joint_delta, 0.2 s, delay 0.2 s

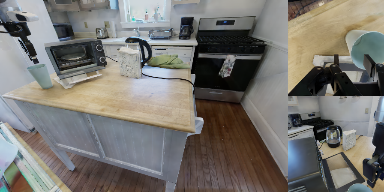R joints 29 -16 12 -150 11 138 42, 319 295 176, 2 10 -99, 15 98 11, 47. Camera 93 -506 336, 70 46 -55, 52 -85 -4

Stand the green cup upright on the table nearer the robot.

R505503498504503501508499
